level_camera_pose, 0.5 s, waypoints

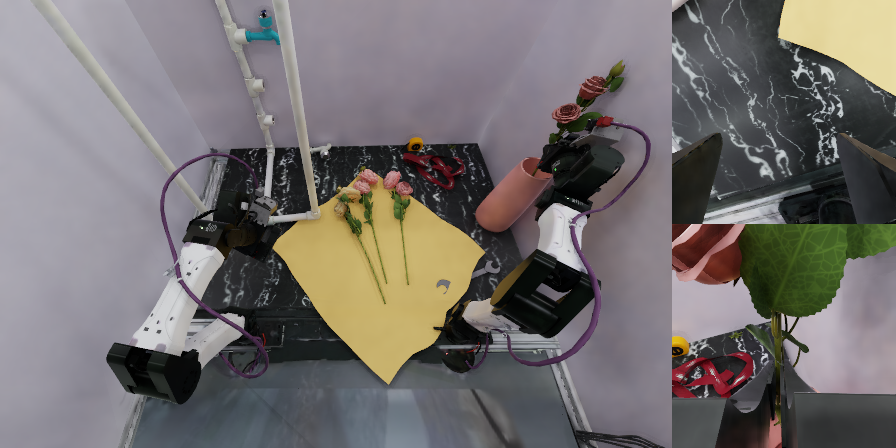R 558 517 535, 28 0 96, 96 8 -28, 3. L -254 692 339, 7 87 48, 89 16 -43, 86. Camera 852, -2 86 51, 100 2 0
R640629384528500596596508472003 L437673335507587548589516457086

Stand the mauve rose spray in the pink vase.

R640636385528500596596506472000
